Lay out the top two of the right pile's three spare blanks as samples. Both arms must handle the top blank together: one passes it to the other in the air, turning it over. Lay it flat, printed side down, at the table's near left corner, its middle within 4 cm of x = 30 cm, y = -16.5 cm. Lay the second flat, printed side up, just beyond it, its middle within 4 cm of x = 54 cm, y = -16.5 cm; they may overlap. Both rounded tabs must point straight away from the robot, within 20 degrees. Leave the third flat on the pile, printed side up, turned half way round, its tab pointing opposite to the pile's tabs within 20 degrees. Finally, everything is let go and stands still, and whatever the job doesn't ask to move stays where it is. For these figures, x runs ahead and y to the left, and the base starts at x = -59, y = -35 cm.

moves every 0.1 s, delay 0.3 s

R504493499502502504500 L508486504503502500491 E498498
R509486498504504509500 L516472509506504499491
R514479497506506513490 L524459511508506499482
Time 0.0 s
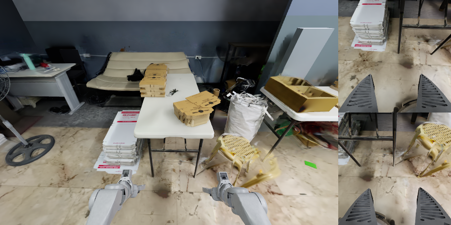C536 R567716346501587550600499500119e554609227 L447713348498586551600500503119e439609228 E500536

R516476495507506515491 L528452512509508499486
R517475495507506515490 L530450512510508499479
R517475494507507516494 L529450512510508500486
R516474495508507516491 L531450513510508499480
R516474495508507516495 L531450514510508499486
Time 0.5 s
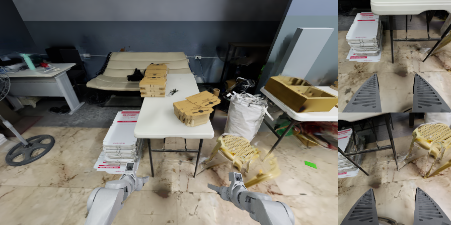C536 R572707345489581558598520492107e557609222 L458694355505579562600499493090e438609224 E500536

R516474495507507516491 L538457513508508499485
R516475495507507516494 L544463513506508499492
R515476494507507517491 L550471513504508499489
R516476494507507517494 L553475514503508500493
R516476495507507516491 L554477515502508500490
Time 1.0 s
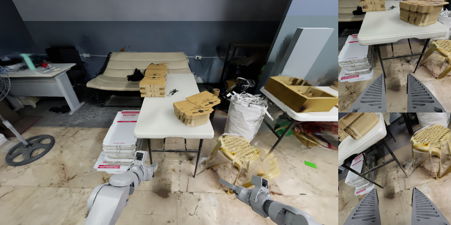C536 R582691343474565572584552484090e561608218 L479669362517567572597499477055e438609224 E500536

R515477495507507516494 L554478515502507500494
R515476495507507517491 L554478515502507499490
R516475496507507517494 L555478515502508499493
R517474497507507517491 L555478515503508500490
R517474497507507517494 L555477515503507500494
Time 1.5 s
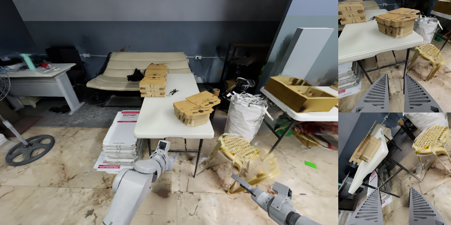C536 R591678341467545583563576483073e564608218 L509658368529564571593499463036e444610238 E500536

R517473497507507517491 L555478515502507499490
R517473497507507517494 L555477516502508499493
R517473498508507516491 L557477515502508499490
R517474498508507516494 L559476514502508499494
R517474497507507517492 L559476513502508499493
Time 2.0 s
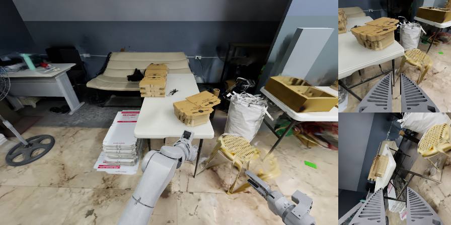C536 R600664339468524592534593488057e567609221 L538648375540561568587500450018e454608254 E500536

R516473497507507517495 L559475513502508498500
R513477498507506514494 L552477512502507498493
R511481499506505512500e504500500 L544480510502506499500
R507489500503502507500e504499497 L526487506502504499500e504489519
R501501498 L510493502e497495510
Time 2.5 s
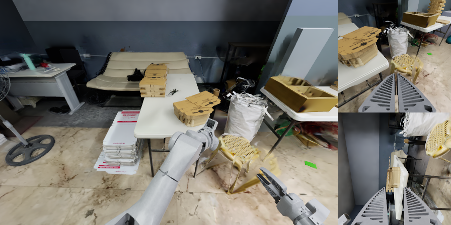C536 R608652337476504597506600497043e569609223 L566638381550559564579500439000e465602269 E500536

L497499504
hold
L501498500
hold
hold
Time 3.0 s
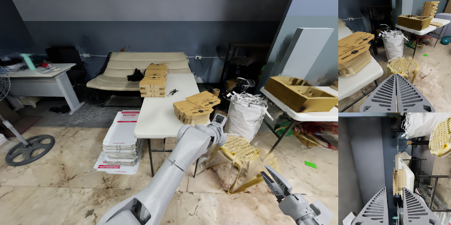C536 R610649337478500598500600500041e570609224 L572635382552558563577500436000e467598275 E500536

B505501501
B510501501
B514502500
B518502500
B520503500
B521504500
B521504500
B521504500
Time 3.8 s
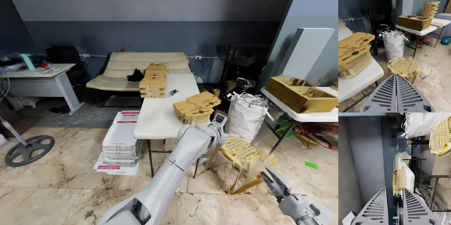C536 R608649339477500597500600500041e568609225 L570635384552557563577500436000e465598277 E500536

B521504500
B521504500
B521504500
B521504500
B521504500
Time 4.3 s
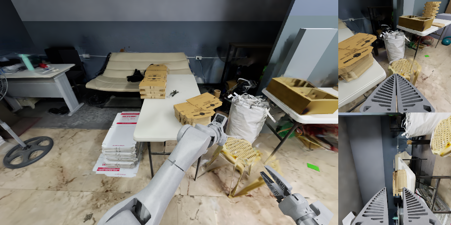C535 R612644342478500597500600500041e571604229 L574630387552557563577500436000e468593281 E500536

B521504500
B521504500
B521504500
B521504500
B521504500
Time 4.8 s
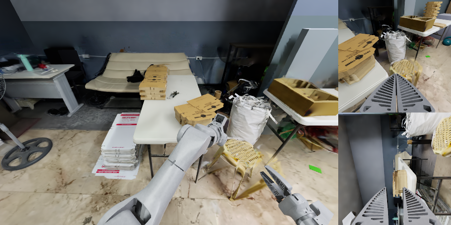C535 R613644344477500597500600500041e574604229 L574630388552557564578500437000e470593280 E500536

B521504500
B521504500
B521504500
B521505500
B521505500
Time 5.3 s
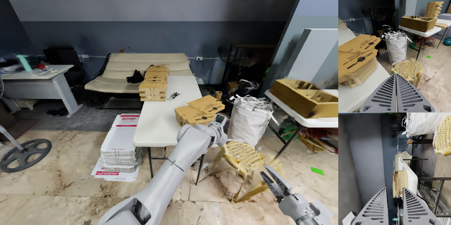C536 R609649340477500597500600500041e569609226 L571635385552557563577500436000e466598278 E500536

B522505500
B522504500
B522504500
B521504500
B521504500
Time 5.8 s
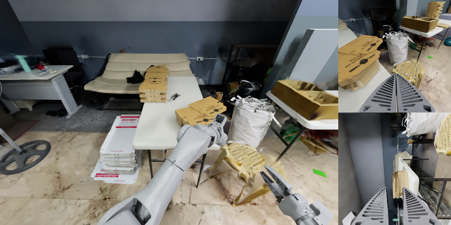C536 R610646342478500597500600500041e570607228 L572632387552557563577500436000e467596280 E500536

B521504500
B521504500
B521504500
B521504500
B521504500
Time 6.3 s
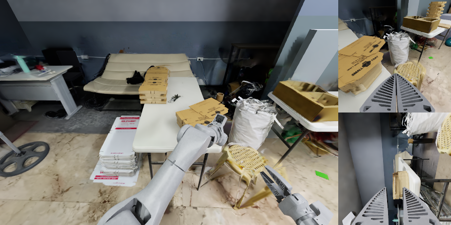C536 R612650339477500597500600500041e572610225 L574636384552557563577500436000e469599277 E500536

B521504500
B521504500
B521504500
B521504500
B521504500
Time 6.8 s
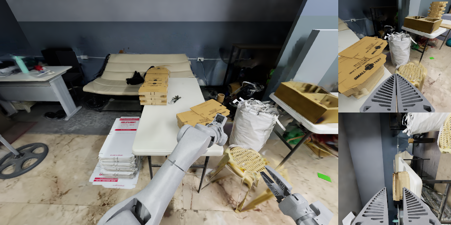C536 R612646340477500597500600500041e572606226 L574632384552557563577500436000e469595278 E500536

B521504500
B521504500
B521504500
B521504500
B521505500
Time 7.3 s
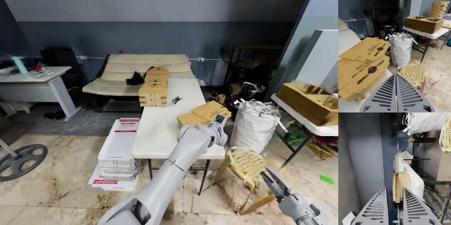C536 R611647340478500598500600500041e571607227 L573633385552557563577500436000e468596279 E500536

B521505500
B521505500
B521504500
B522504500
B522504500
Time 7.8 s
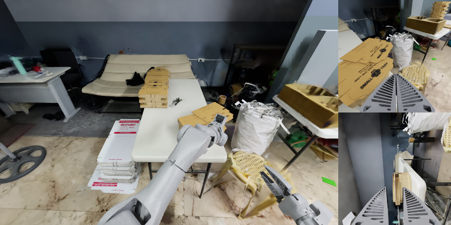C536 R612647340477500597500600500041e573608226 L574634384552557563577500436000e470597278 E500536

B522504500
B521504500
B521504500
B521504500
B521504500
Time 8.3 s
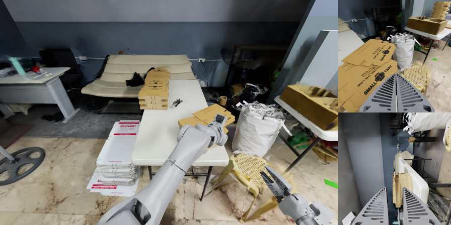C536 R611643341478500597500600500041e571603227 L573629386552557563577500436000e468592279 E500536

B521504500
B521504500
B521504500
B521504500
B521504500
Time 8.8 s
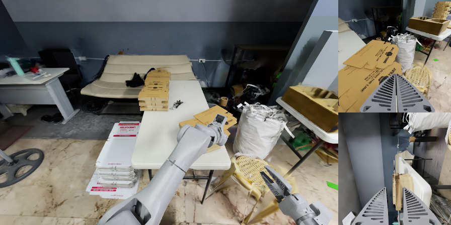C536 R608649339478500597500600500041e569609226 L571635384552557563577500436000e465598278 E500536

B521504500
B521504500
B521504500
B521504500
B521504500
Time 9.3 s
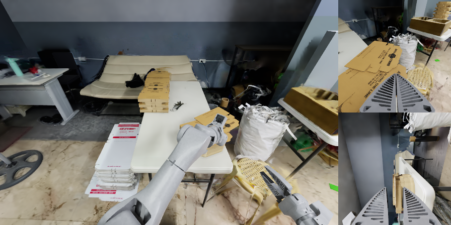C536 R608647343477500597500600500041e568607229 L570633388552557563577500436000e465596281 E500536

B521504500
B521504500
B521505500
B521505500
B521505500
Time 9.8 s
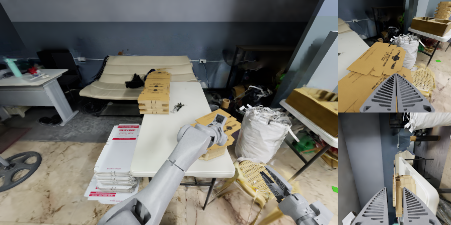C536 R609647341477500597500600500041e570608228 L571633386552557563577500437000e466597279 E500536

B522504500
B522504500
B521504500
B521504500
B521504500
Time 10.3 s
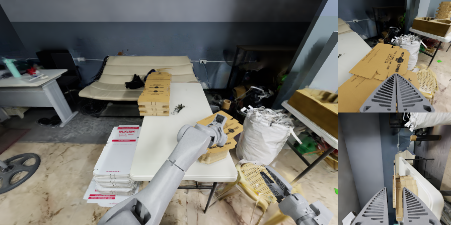C536 R611643339478500597500600500041e571603225 L573629384552557563577500436000e468592277 E500536

B521504500
B521504500
B521504500
B521504500
B521504500
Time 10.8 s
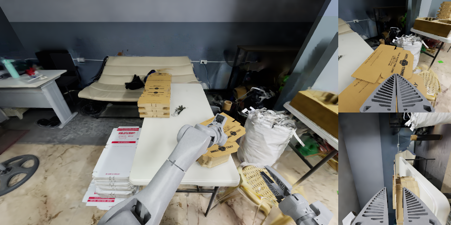C536 R606647337479500598500600500041e565607224 L569633382553557563576500435000e463596277 E500536

B521504500
B521504500
B521504500
B521504500
B521504500
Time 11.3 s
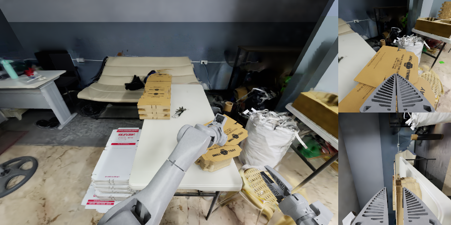C535 R609646341477500597500600500041e570606227 L571632385552557564578500437000e467595278 E500536

B521504500
B521504500
B522504500
B522504500
B522504500
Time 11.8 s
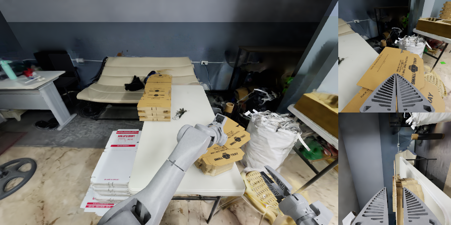C536 R609653336478500598500600500041e568613222 L572639381553557563576500436000e466602275 E500536

B521505500
B521505500
B516504500
B511503500
B507502500
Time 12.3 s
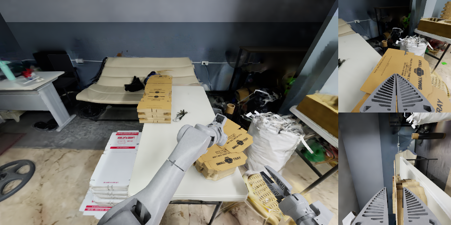C536 R612645341477500597500600500041e573606226 L574631385552557564577500437000e470595278 E500536

hold
hold
hold
hold
hold
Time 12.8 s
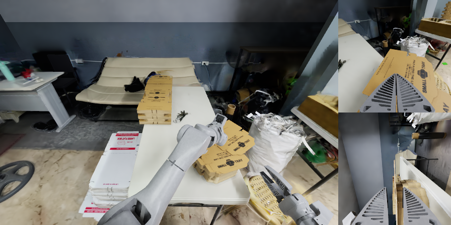C536 R610649342478500598500600500041e569609228 L572635387553557563577500436000e467598281 E500536

L504507506
L508515512
L509520515
L509520516499499501500
L505516511e497490516
L503509505e492494513
L495505506
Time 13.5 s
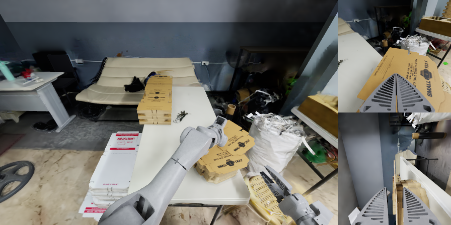C536 R610649342478500598500600500041e569609228 L575643391552558563577500436000e468596283 E500536

L497502503
hold
hold
hold
L499501501
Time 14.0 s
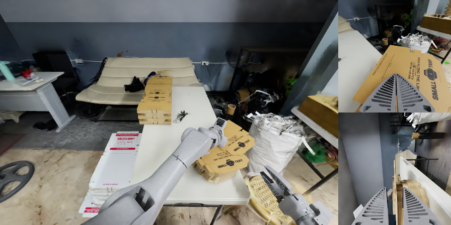C536 R610649342478500598500600500041e569609228 L576645393552558563577500436000e467594287 E500536

L500502501
L500503500
L500502500e493498505
L500502500e492498507
L496502504
L498503502
L499503500
L500502500
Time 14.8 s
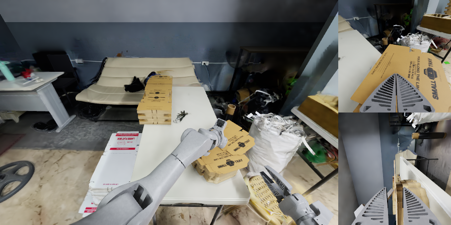C536 R610649342478500598500600500041e569609228 L576647393552558563577500436000e465593289 E500536

L500503500e494498505
L500504499e493497506
L496504502
L500500500
L500500500
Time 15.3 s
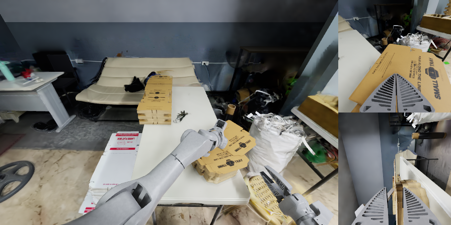C536 R610649342478500598500600500041e569609228 L577647393552558563577500436000e465592290 E500536

hold
hold
L499502499
L499502499
hold
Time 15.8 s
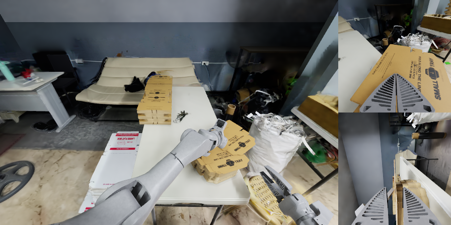C536 R610649342478500598500600500041e569609228 L577647393552558563577500437000e464592291 E500536

L500501499
L500502499
L502502496
L503502492
L505502487
L506502485e496504496
L506502484e496504496
L503502486
L504502485
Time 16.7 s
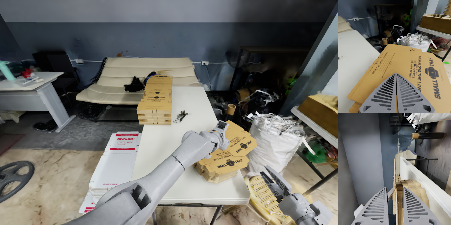C536 R610649342478500598500600500041e569609228 L579647390552558563577500436000e465593289 E500536

L506502484
L506502485
L504503486
L502503492e496502499
L500502496e495500502
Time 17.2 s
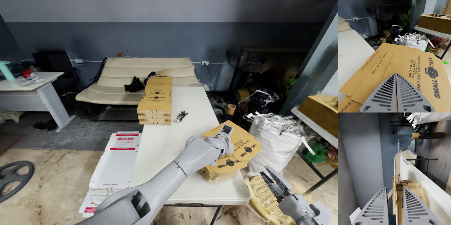C536 R610649342478500598500600500041e569609228 L582647382552558563577500436000e465594287 E500536

L498502499
L498502500
L498502500
L498502500
L498502500
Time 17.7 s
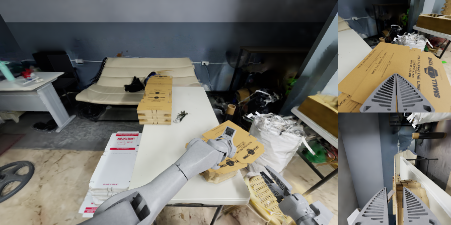C536 R610649342478500598500600500041e570609230 L583647380552558563577500436000e465595287 E500536

L498502500
R504500512 L498502500
R507500524 L498502500
R509499535501501499500 L498502500
R509500541 L498502500
R506500539501500500493e512499524 L498502500
R503498535501500500493e510499519 L498502500
R503498524500501499483 L498502500
R500497519500500499486 L498502500
